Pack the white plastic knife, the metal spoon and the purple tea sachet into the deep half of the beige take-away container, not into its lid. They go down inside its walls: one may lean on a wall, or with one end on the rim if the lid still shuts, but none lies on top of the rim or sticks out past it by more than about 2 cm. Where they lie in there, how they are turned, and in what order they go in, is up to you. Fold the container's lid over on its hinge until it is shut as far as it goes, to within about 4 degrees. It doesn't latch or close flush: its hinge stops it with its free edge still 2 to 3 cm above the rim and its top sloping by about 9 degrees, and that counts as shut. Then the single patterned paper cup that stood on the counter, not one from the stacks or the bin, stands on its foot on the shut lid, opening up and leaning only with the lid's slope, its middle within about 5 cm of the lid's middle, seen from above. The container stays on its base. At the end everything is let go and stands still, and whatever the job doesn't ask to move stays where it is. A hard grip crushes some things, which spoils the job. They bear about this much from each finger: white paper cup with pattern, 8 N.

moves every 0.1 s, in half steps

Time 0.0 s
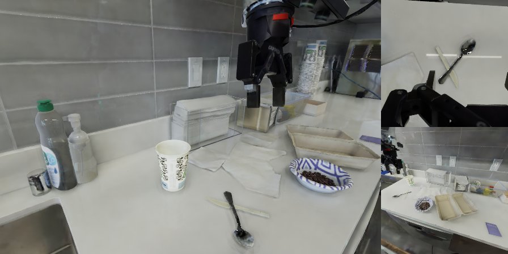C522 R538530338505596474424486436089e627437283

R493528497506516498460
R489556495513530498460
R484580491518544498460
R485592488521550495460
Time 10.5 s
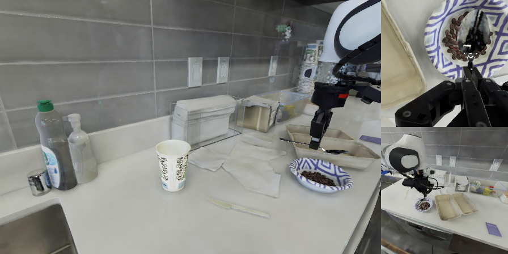C522 R591565376497600499435498424007e635437284

R571490555501474494493
R575492558501474494493
R578496561501472494493
R587498567500468493493
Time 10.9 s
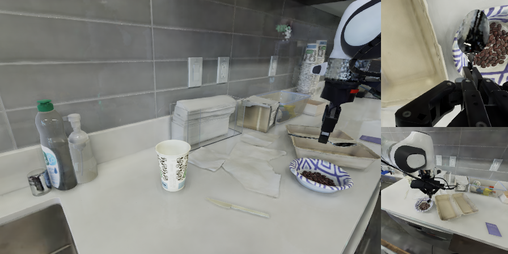C522 R601564382496600500445498416007e636437286

R574500559500474493493
R576504562500472493493
R579508563500466493493
R580508564499464491493
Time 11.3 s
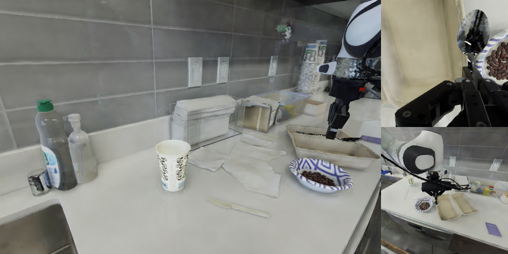C522 R611564389496600500458499409007e636438289

R575534560499472491493
R566558554500480493493
R554576548498484494493
R538564542501490494493
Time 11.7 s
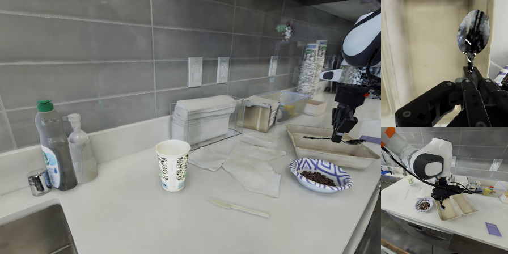C522 R619570394498600499467498406007e634439296

R525562536501494494493
R517556532
R512552528
R511546527
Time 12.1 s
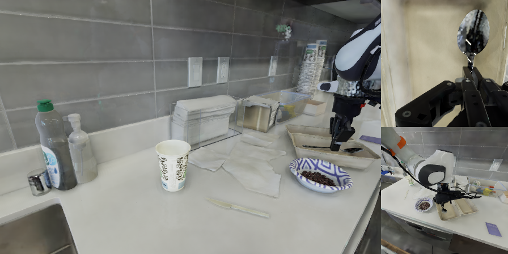C522 R621578395499600498469498405007e630440303

R511540527
R510534525
R509530523
R507526524
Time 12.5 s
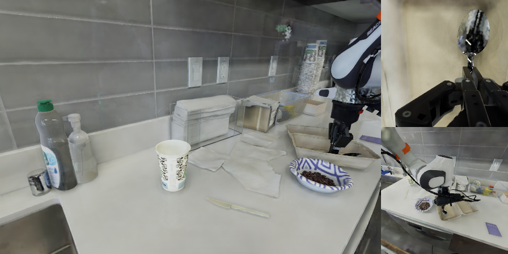C522 R621582395499600498469498405007e628441307

R507526524
R506526523
R506520523
R506516523504498499518
